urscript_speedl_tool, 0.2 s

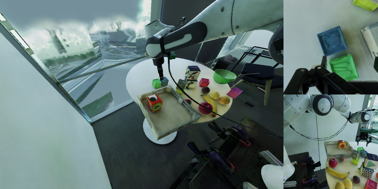R 148 410 590, 29 96 1, -2 2 -100, 80. Camera 516, -1 72 69, 100 1 0

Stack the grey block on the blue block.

speedl(in_tool([0.100, 0.023, -0.024, -0.32, -0.19, 1.26]), a=5)
rq_move(21)
